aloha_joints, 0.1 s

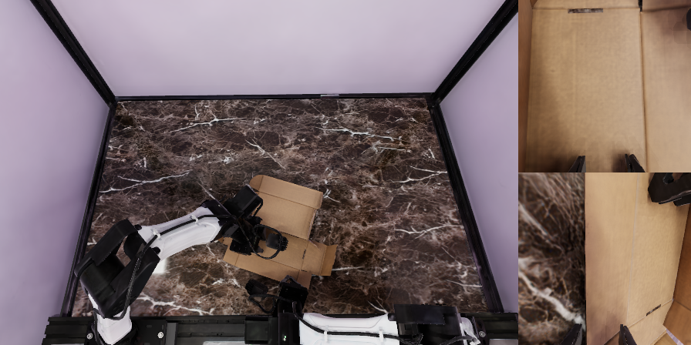R joints 92 126 84 -50 41 15, 120 -14 22, 64 -5 -76, 73 -27 63, 28. L joints -46 115 68 -27 26 59, 226 57 16, -15 -48 -86, -95 31 0, 26. Camera 40 58 908, 42 0 -91, -1 -100 -1
[-0.806, 2.015, 1.190, -0.476, 0.450, 1.023, 0.28, 1.611, 2.204, 1.459, -0.865, 0.712, 0.270, 0.30]

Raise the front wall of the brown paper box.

[-0.807, 2.026, 1.176, -0.478, 0.448, 1.031, 0.28, 1.595, 2.178, 1.426, -0.805, 0.692, 0.213, 0.31]
